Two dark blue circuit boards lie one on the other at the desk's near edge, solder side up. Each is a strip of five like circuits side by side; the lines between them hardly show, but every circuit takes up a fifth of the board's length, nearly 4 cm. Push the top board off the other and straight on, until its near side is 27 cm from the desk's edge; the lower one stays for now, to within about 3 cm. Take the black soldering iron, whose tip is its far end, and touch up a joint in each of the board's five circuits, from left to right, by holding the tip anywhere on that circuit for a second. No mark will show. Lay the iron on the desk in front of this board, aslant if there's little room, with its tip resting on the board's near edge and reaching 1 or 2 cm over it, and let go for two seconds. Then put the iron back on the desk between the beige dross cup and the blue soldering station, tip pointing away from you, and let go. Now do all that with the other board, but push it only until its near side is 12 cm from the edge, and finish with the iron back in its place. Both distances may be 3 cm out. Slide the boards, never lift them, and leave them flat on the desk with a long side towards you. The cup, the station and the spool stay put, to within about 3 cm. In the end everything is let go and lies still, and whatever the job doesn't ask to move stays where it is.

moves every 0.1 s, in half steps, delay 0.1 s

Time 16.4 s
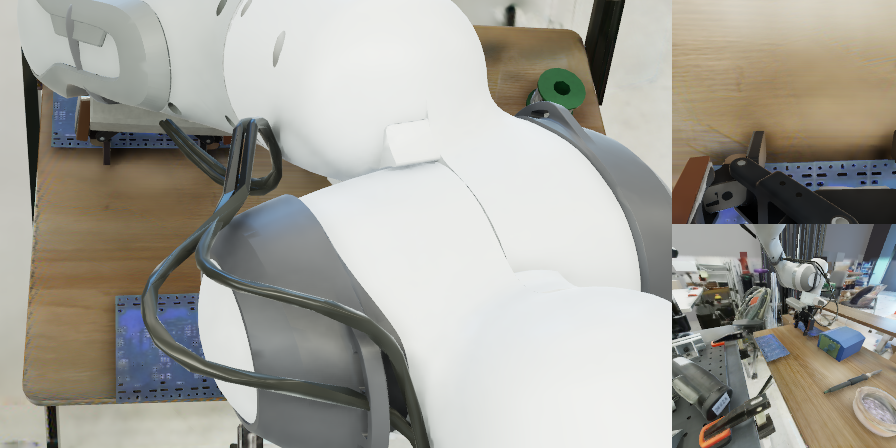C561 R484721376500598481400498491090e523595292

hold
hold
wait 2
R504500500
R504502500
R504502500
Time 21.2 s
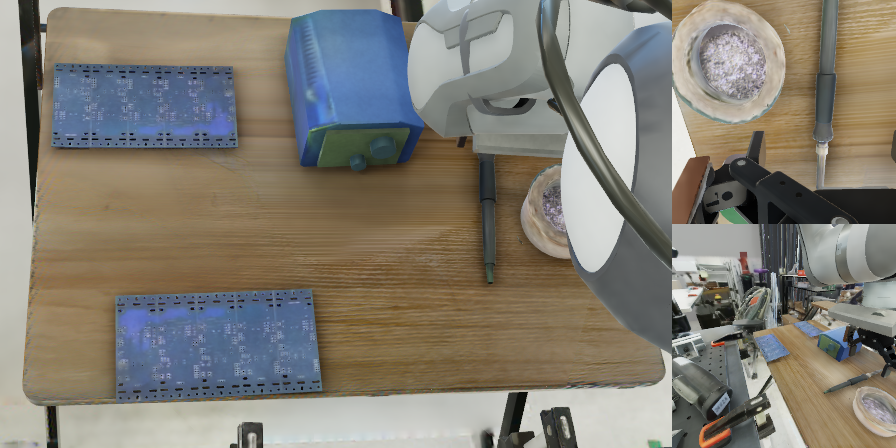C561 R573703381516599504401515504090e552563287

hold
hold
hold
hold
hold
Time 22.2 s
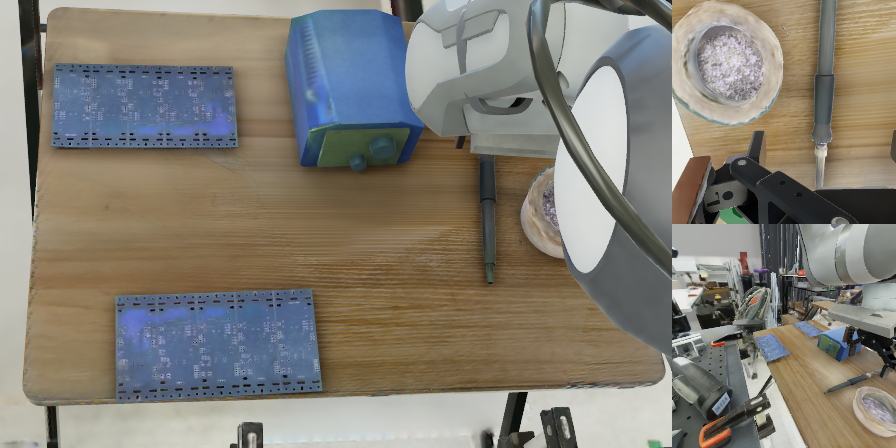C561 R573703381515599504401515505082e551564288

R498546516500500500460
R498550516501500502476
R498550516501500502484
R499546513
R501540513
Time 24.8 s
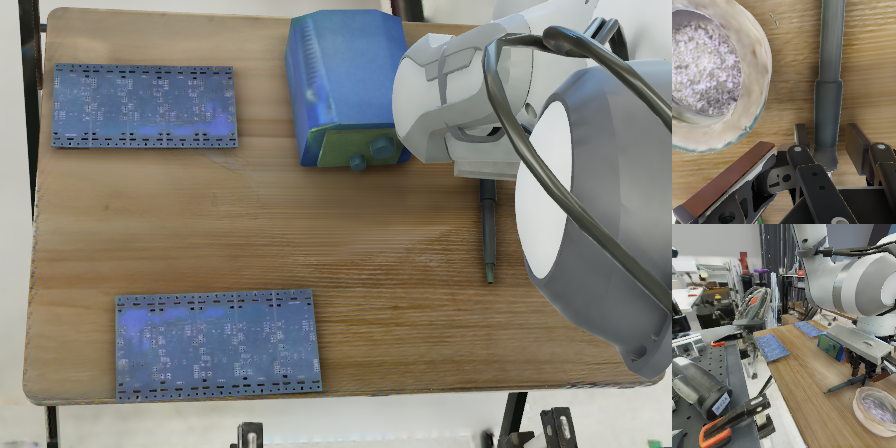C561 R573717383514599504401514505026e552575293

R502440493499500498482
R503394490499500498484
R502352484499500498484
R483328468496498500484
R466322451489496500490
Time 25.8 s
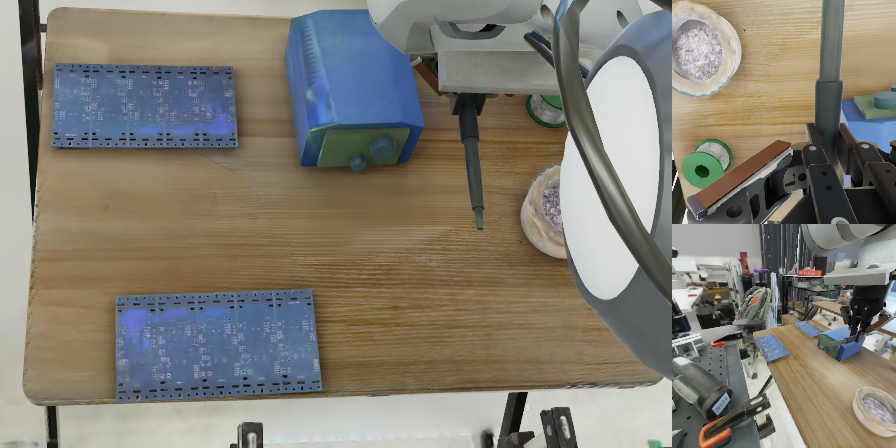C561 R555687380511599498401511496017e547555283

R363484442476486499490
R367478452476488499490
R368476460476488499490
R366478465476488499490
R365484467478488498490
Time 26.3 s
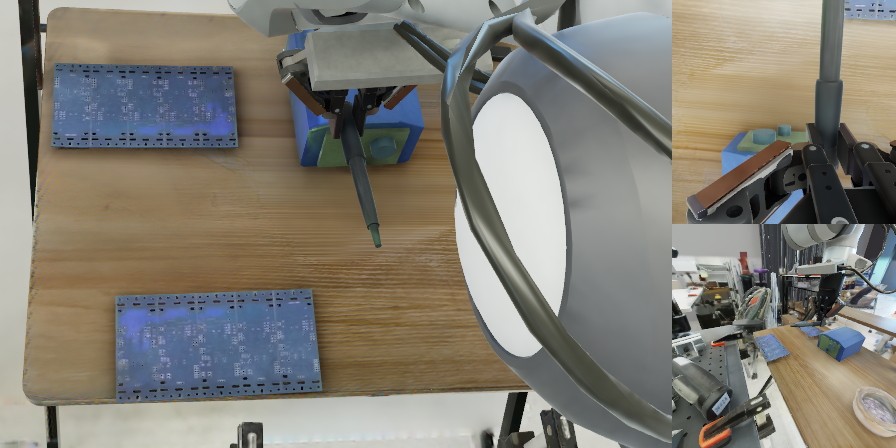C561 R526686370509598483402506482017e538556282

R362494471478490500490
R358502472478490500490
R357514477482494498490
R355522482484496498490
R357536486488500498490
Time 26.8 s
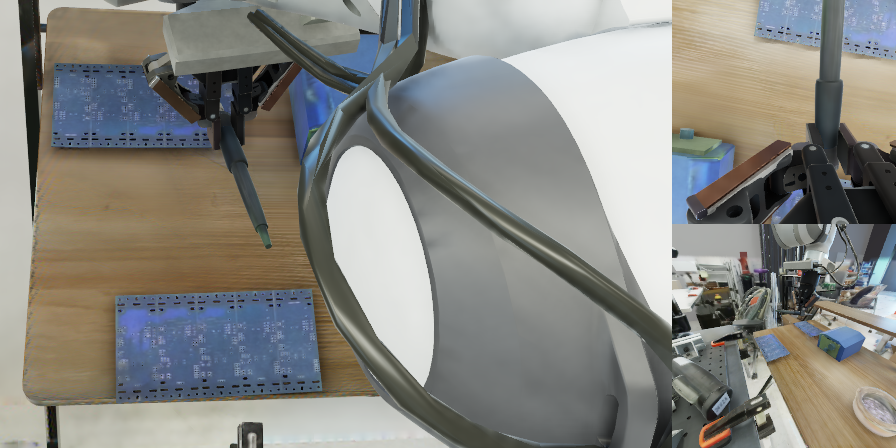C561 R498686364510596473404502471017e529562284

R358546489492502497490
R370558493497504497490
R380566496497506497490
R420574499497506497490
R454578503497506497490
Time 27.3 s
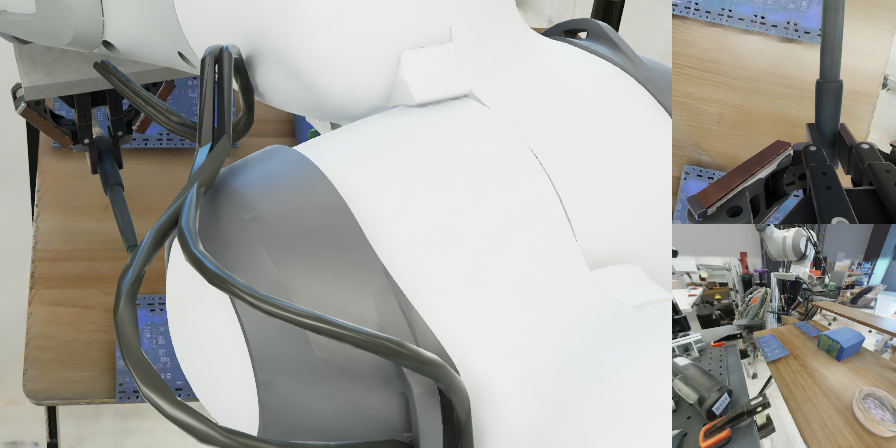C561 R473696360510595470405500468017e519577286

R481554507499508496490
R495526509499508496490
R497500508499508496490
R498484507499506496490
R499480503499506496490
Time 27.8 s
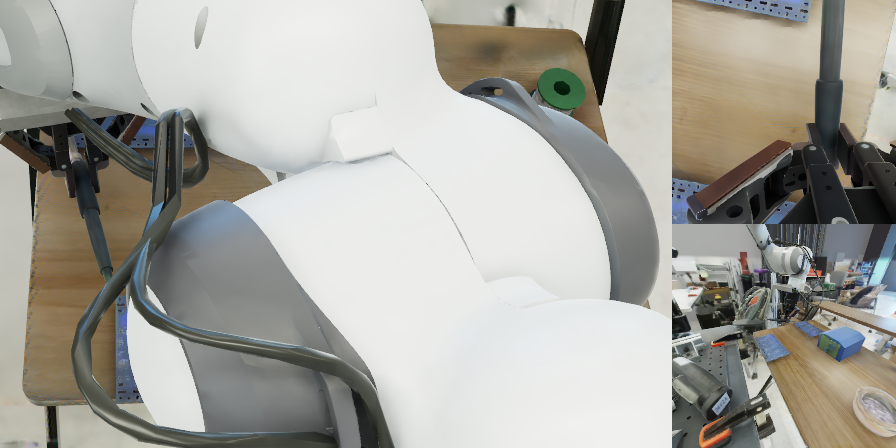C561 R469706361510595469405500469017e516588288

R500484500499506496490
R501490497499506496490
R500494496
R500498496
hold
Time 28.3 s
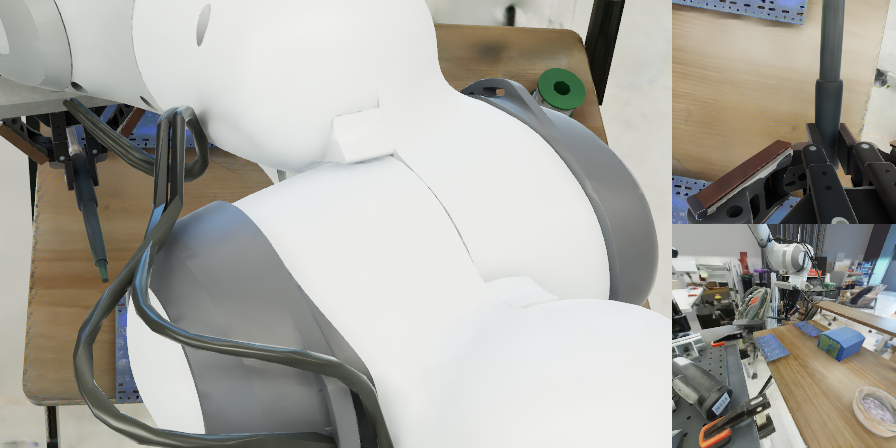C561 R469704361510594468404501472017e516588288

hold
hold
hold
hold
hold
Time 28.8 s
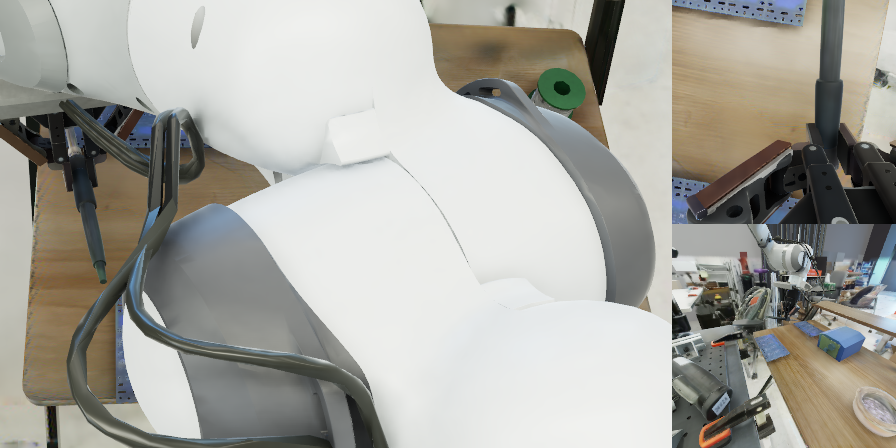C561 R468704361511594468404502472017e515588288

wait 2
R508514499
R513528499
R512536497
R509542496
R504534499
R501522502
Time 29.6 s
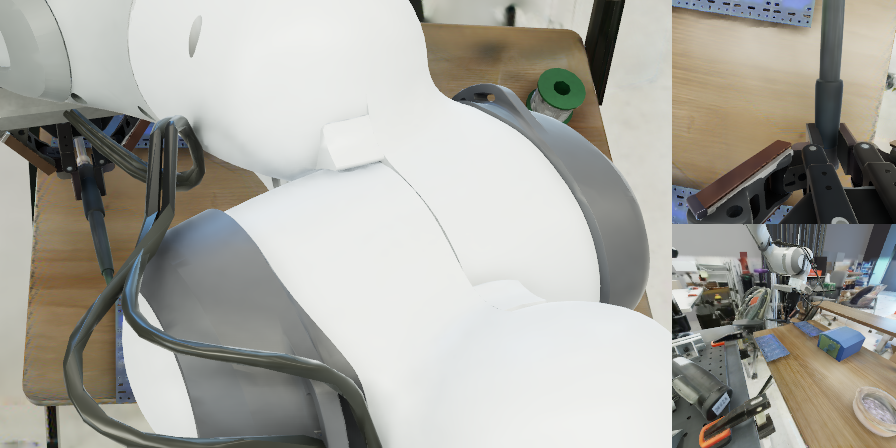C561 R470708360512594468404503472017e515589288

R500512504
R498510505
R498510505
R498510505
R500510504
R501508502
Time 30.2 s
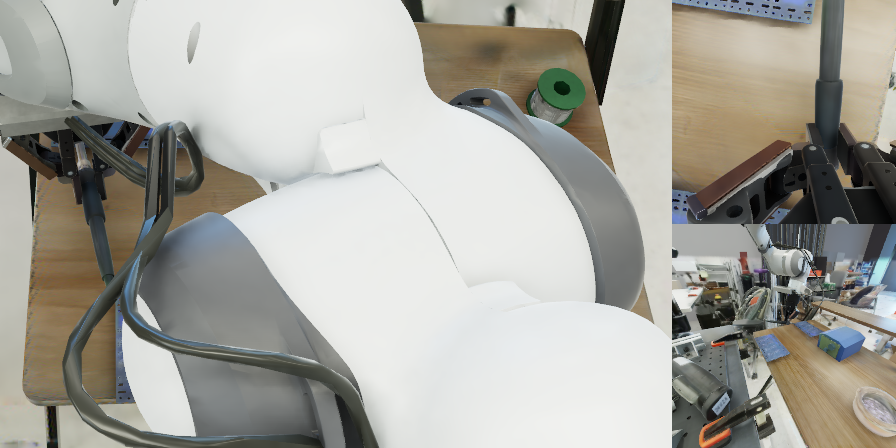C561 R470709360512594468404503472017e515590288

R501508502
R502506499
R502506499
R500506500
R500504500
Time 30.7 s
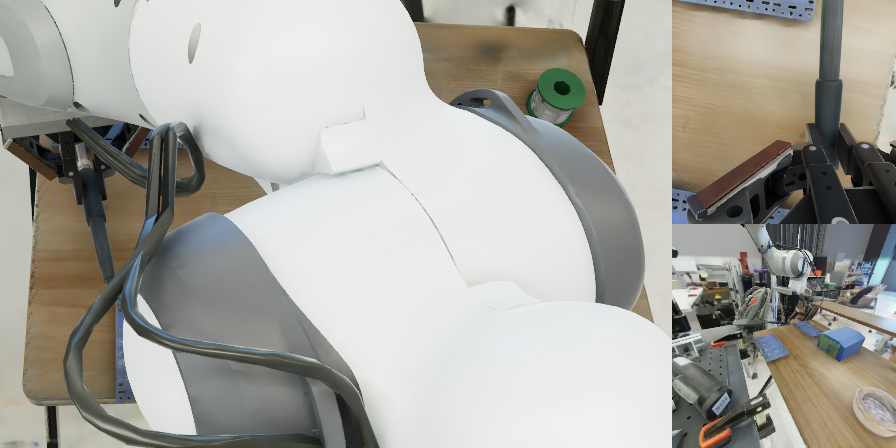C561 R470710360512594468404502472017e515590288

hold
R500504500
hold
R504480500
R512458502498502501490
R538458504495506498490
R561460502488510498490
R554480494488508496490
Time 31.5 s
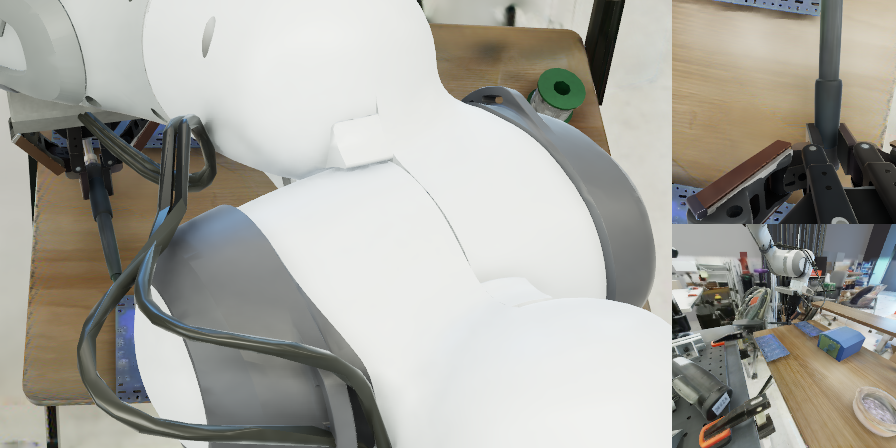C561 R473709362510594469404502473017e517590289

R536502488490506497490
R512508482492502497490
R498510479495500498490
R493506481
R493504481
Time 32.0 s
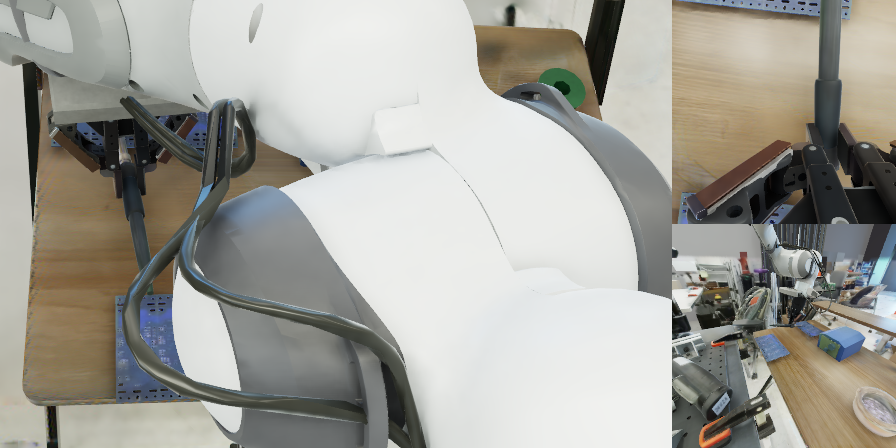C561 R479710363509593466403501477017e520590290

R493502481
R493500483
R493500483
R493498483
R493498483
R494498485
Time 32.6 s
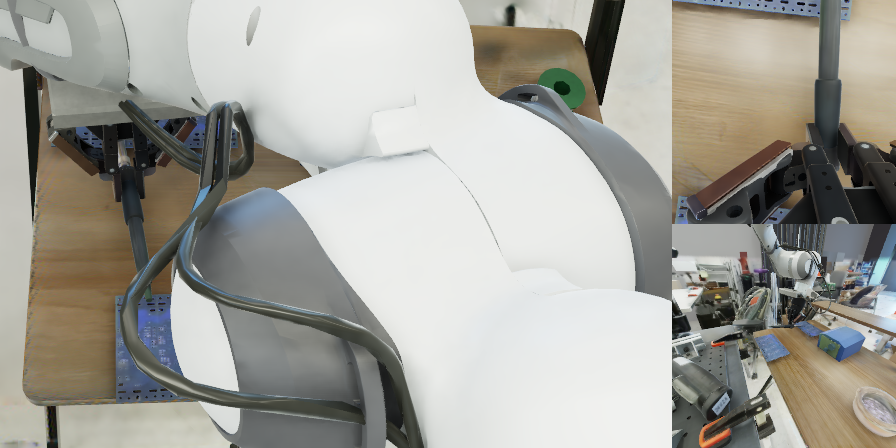C561 R479711362509593465403501477017e520591290

R498496490
R501494497
R505494502
R506494504
R506494504
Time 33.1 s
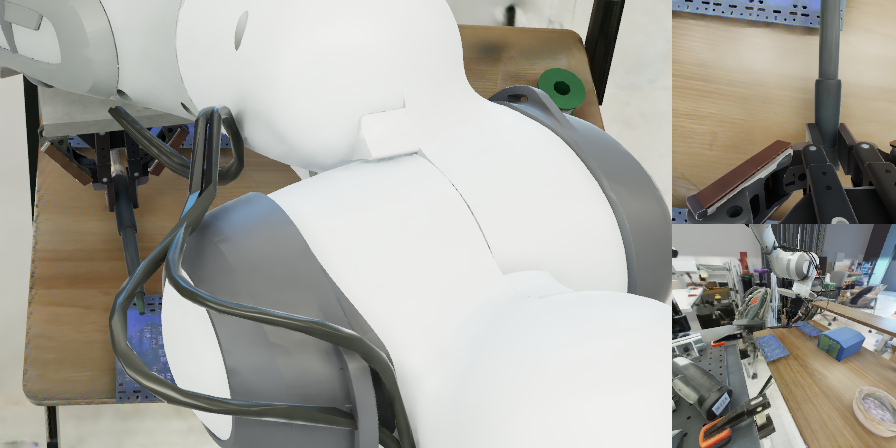C561 R478712360510593464403501476017e519590290

R506494504
R506496504
R504496505
R509474507
R513452506497502499490
R537454507493506498490
R558464510490512497490
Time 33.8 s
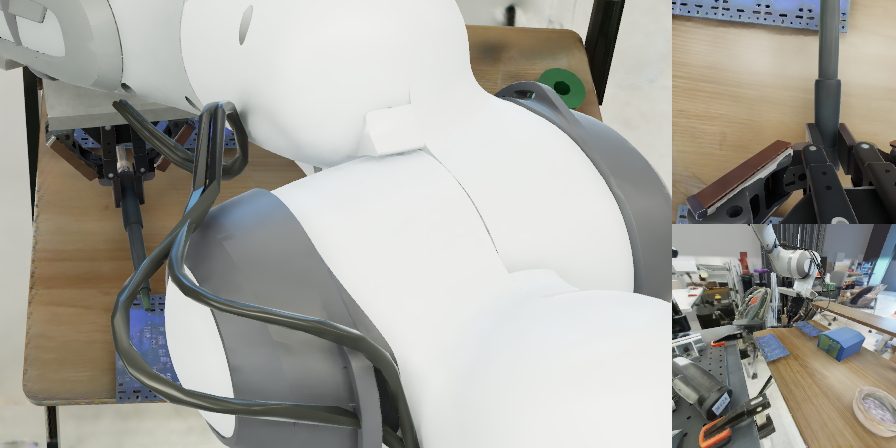C561 R480709360511592463403502477017e520590290

R549498509494510500490
R529530508496506501490
R507540502
R492544497
R487534499
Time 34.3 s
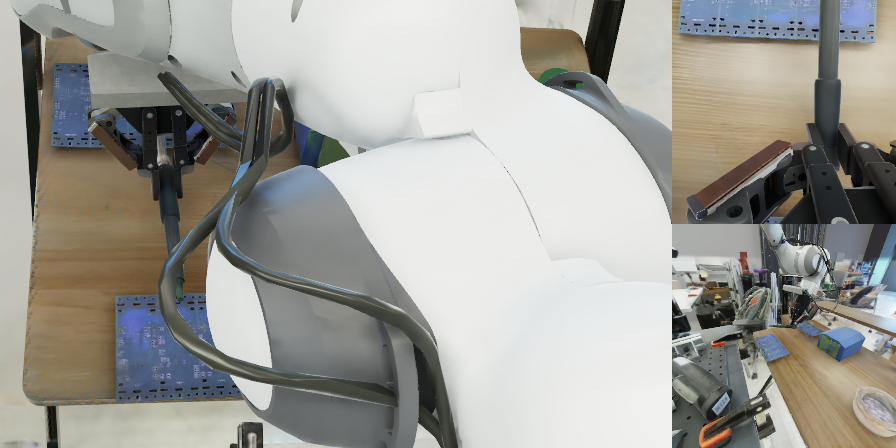C561 R488708361510590458402503482017e523589291

R485524506
R485516510
R484512513
R484512513
R485514512
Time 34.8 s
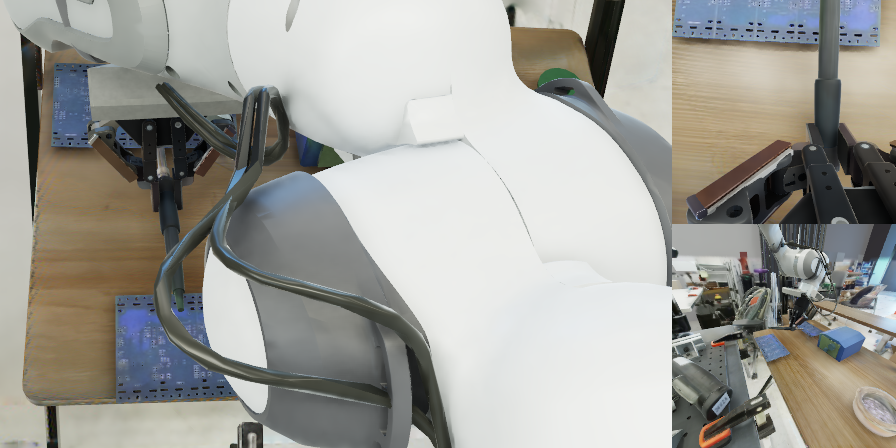C561 R488710360510590458402503482017e523590291

R487514510
R490512508
R495510504
R497506503
R499504503
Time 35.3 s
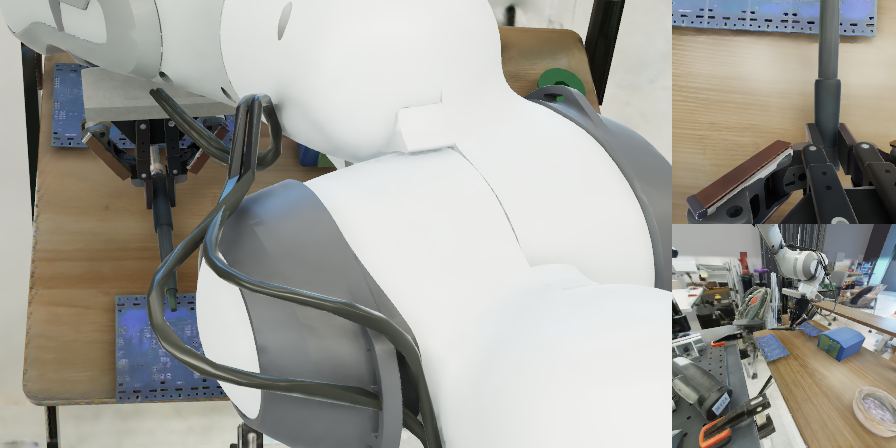C561 R487711361510591459402502482017e522591291

R498504501
hold
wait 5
R504478499498502501490
R506456500
R533458502493508498490
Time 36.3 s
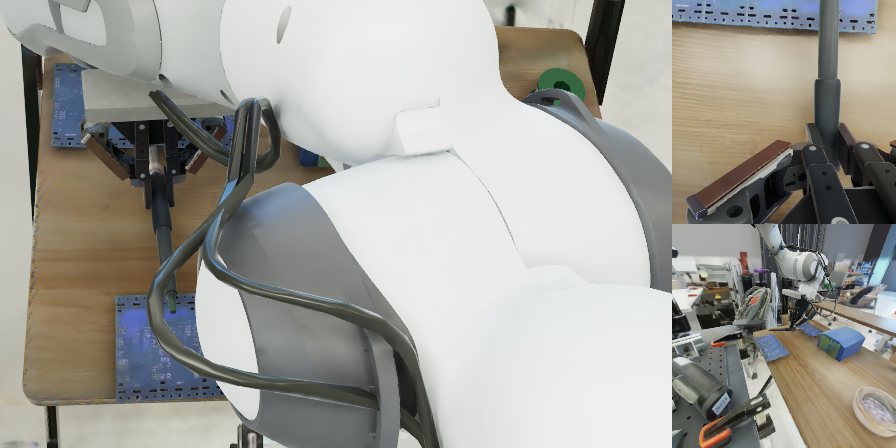C561 R486711361509591459402502481017e523592291

R562460504488512498490
R559482498488512496490
R544506498490508497490
R523518493493504498490
R506522489
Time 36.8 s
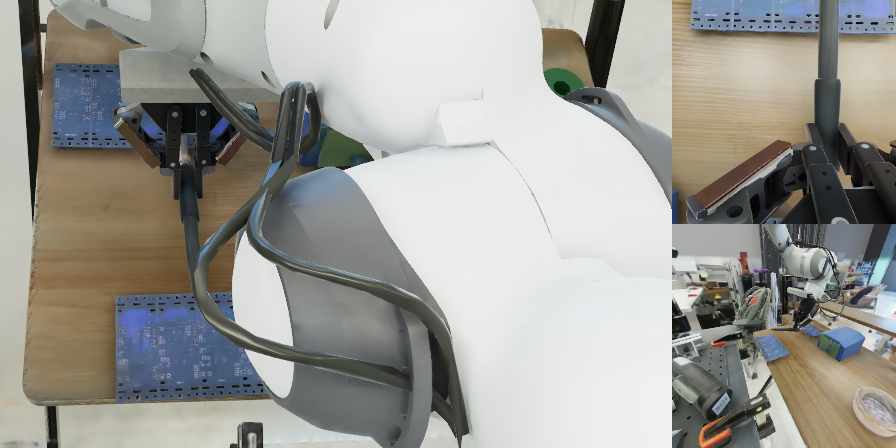C561 R493710363507590456401501486017e526592293

R500512489
R499502492
R500498494
R500498494
R500498494
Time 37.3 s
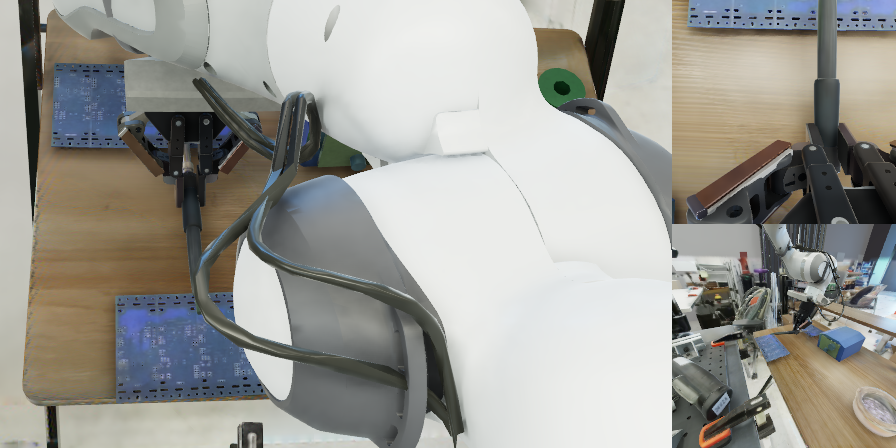C561 R494712362507589455401500486017e526595293

R500498494
R500498494
R500498494
R502498495
R503498497
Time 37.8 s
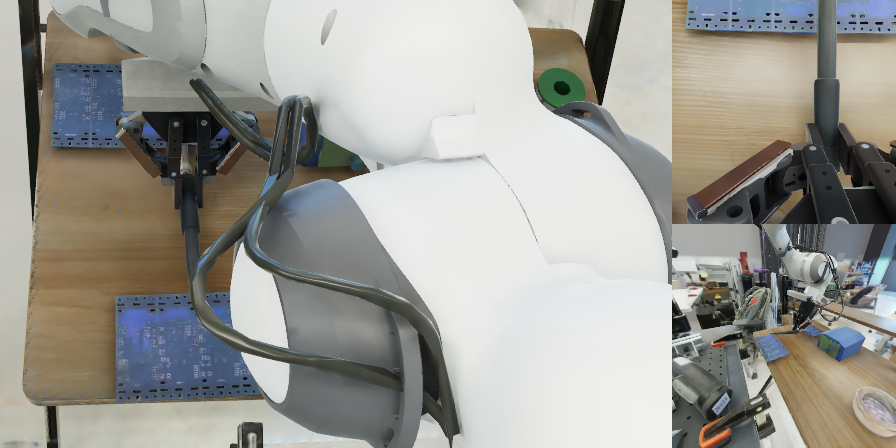C561 R493712362507589454401500486017e526595293

R504498500
R506500500
R506500500
R506500500
R506500500
R506502500
R512480502
R518456502499504498490
R540456504495508498490
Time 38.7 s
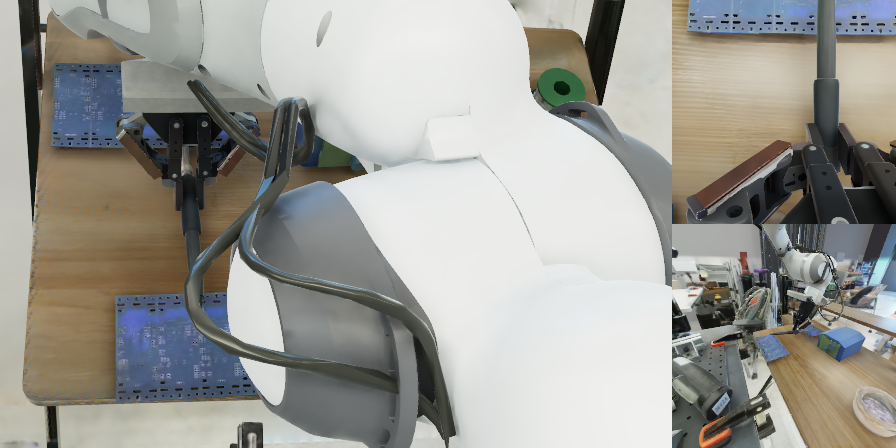C561 R494712362508589454401501486017e526595293

R558460505489512500490
R549486504490510502490
R530514505495506504490
R506528504
R492532501
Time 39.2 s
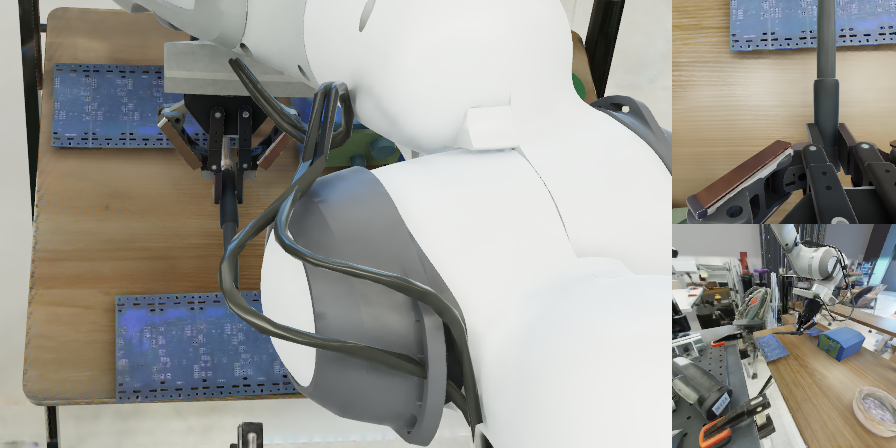C561 R503709362507586450400504492017e529595294

R484524504
R485514510
R485510510502498506490
R485510510502498506490
R485510510502498506490
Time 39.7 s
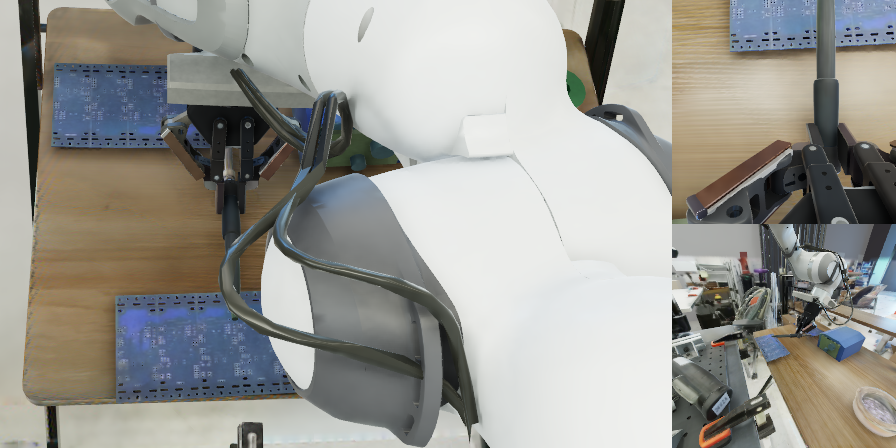C561 R504711361507585449400504492017e529596294

R485510510504498505490
R485510510504498505490
R488508509
R491504506
R495502504
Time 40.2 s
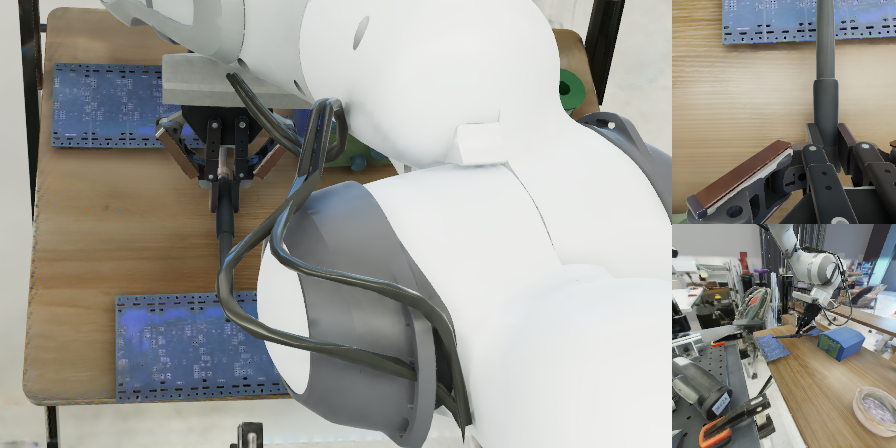C561 R502713362506586450400503492017e529598294

hold
hold
R504498499
R506498498
R506498498
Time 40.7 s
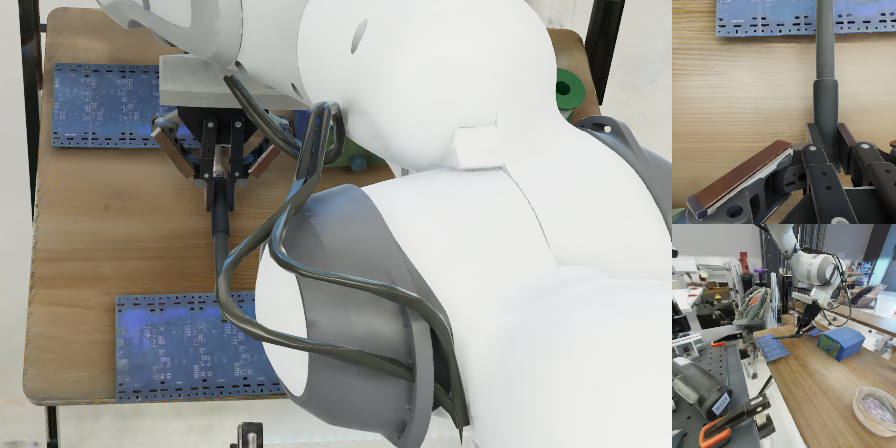C561 R501713362506587450400502491017e529599294

R506498498
R506498498
R506498498
R505498496
R503498497
R500498496
R500498496
R500498496
R500498496
R500498496
R500498496
R503498497
R503498497
R503498497
R503498497
R503498497
R501498497
R501498497
R501498497
hold
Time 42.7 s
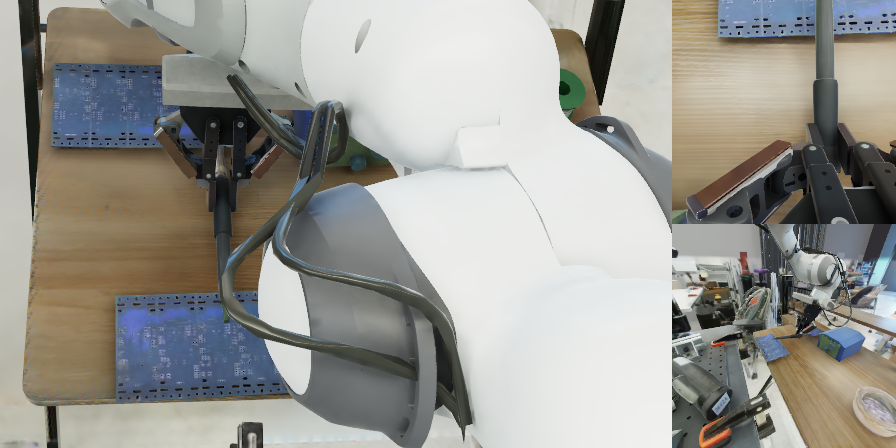C561 R502713362506586450400501492017e529598294

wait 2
R498474501503494501490
R496452501505486502490
R491448506510472505490
R485452512516460509490
R482468514521454509490
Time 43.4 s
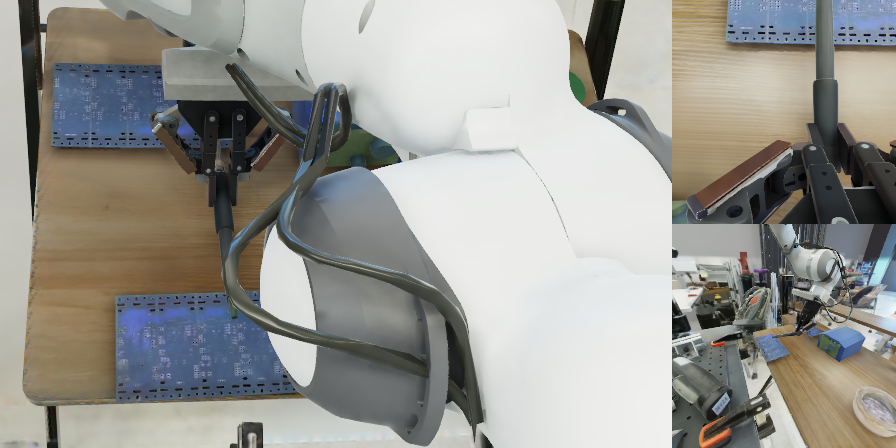C561 R501709362508587452401500484017e529594293

R481482512521450509490
R482492509521450509490
R485496510521448511490
R485498512521448511490
R486498514522448513490
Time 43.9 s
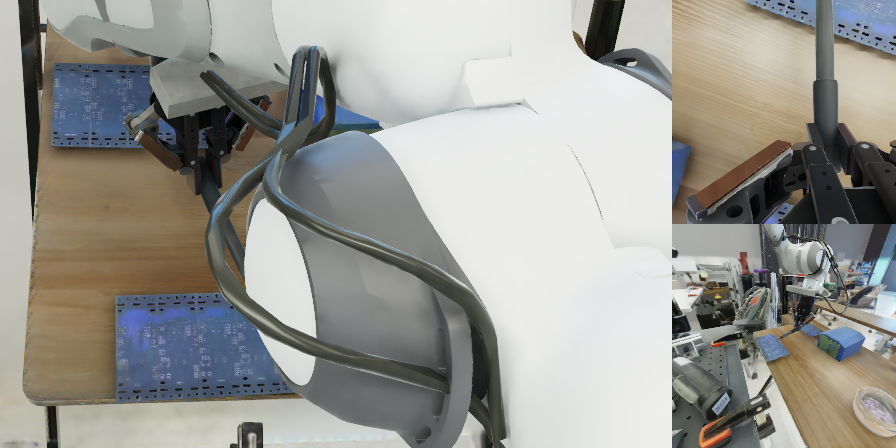C561 R497706364515593466411497454017e526582291

R487498516524450512490
R485498517524450512490
R486508514521450511490
R484518515521452509490
R491534514516466507490
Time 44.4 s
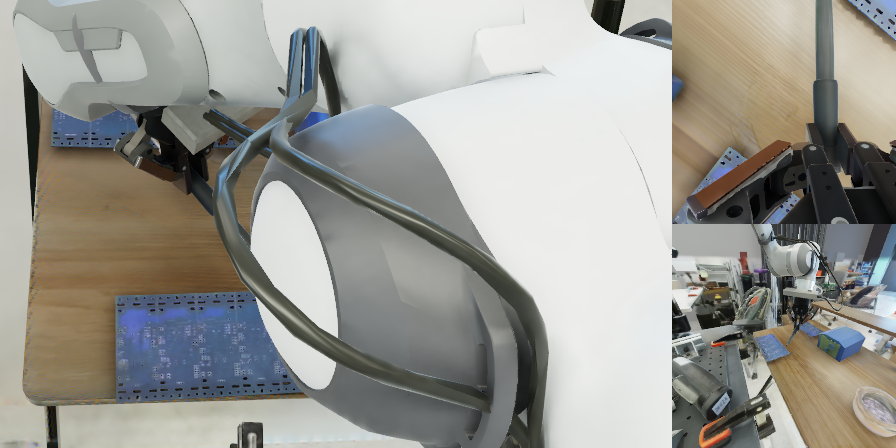C561 R494708366516597483431498427017e526575289

R494544513510480505490
R500540515508490503490
R498538522507496502490
R498532527507498502490
R500530528507498502490
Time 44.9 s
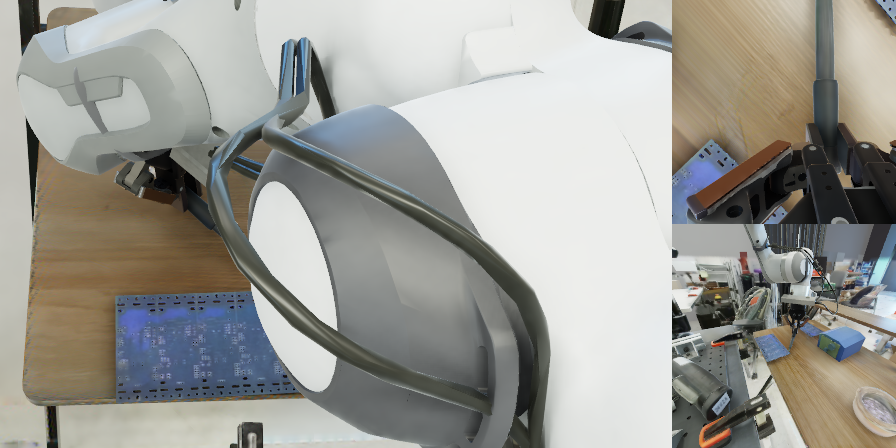C561 R493713364516598487440499420017e526575288

R500528528507500502490
R500528528507500502490
R500526528507500502490
R500524528507500502490
R500524528505500502490
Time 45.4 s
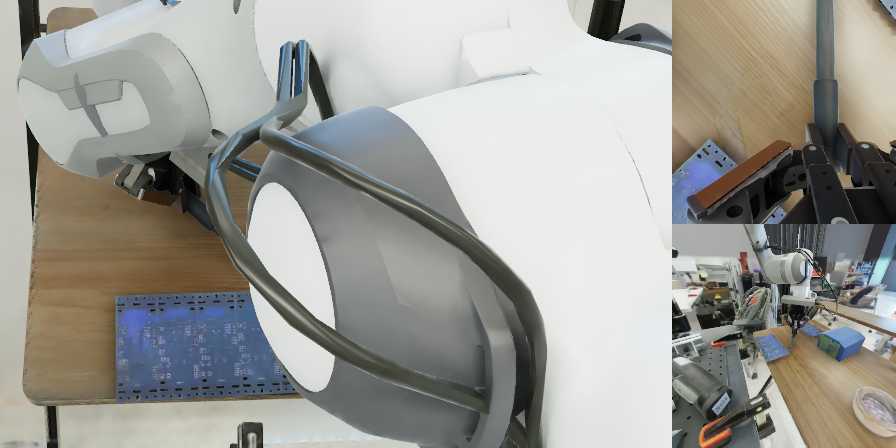C561 R493714364516598488440500420017e526575289

R500522528
R501516525
R501508523
R500502517
R498494512
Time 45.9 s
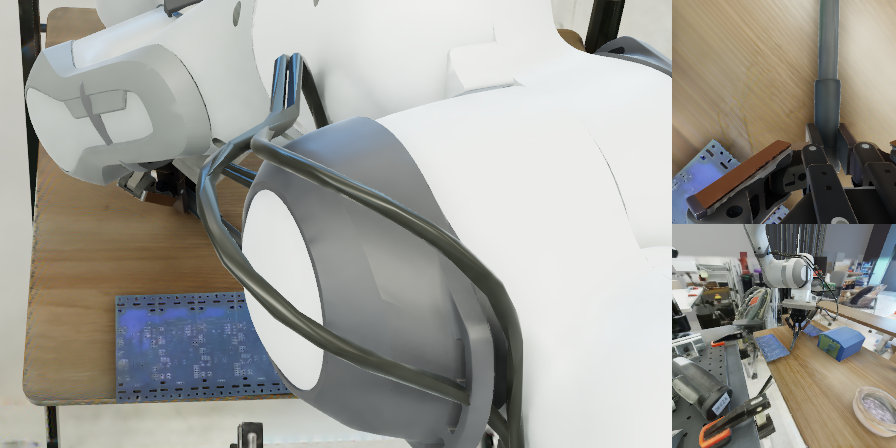C561 R493718366515598490440501420017e526578290

R498494507
R499494503
R499494496
R498494494
R500496494
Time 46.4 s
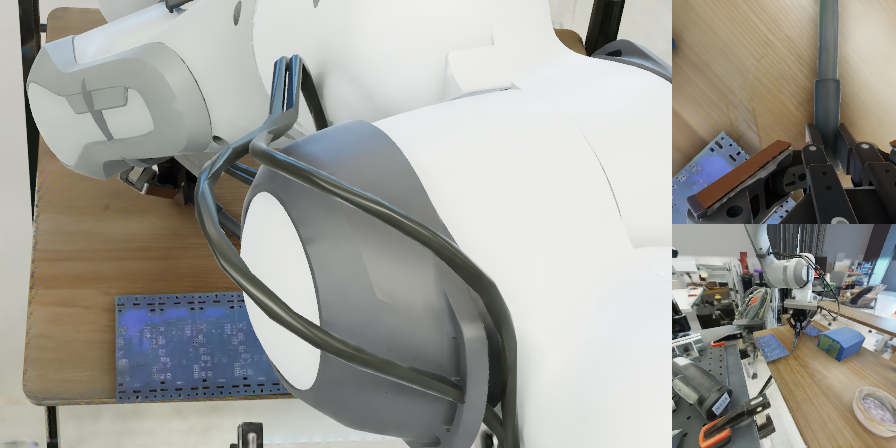C561 R493718368515598491440501420017e526579290

R500496494
R500496494
R500496494
R500496494
R500496494
R500496494
R498496494
R498496494
R498496494
R498496494
R499496496
R499496498
R499496498
